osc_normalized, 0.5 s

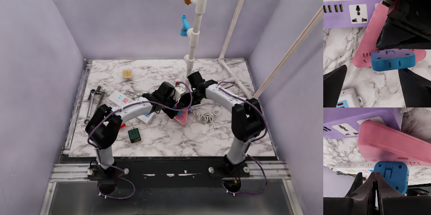R 340 -72 90, 18 34 -92, -90 -31 -29, 0. L 325 -20 88, 41 -52 -75, -79 -62 0, 87. Camera -168 40 952, 50 -1 -87, -1 -100 0

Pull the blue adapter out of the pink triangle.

[0.000, 0.000, 0.000, 0.000, 0.000, 0.000, 1.00, -0.003, -0.001, 0.003, 0.000, 0.000, 0.000, -1.00]
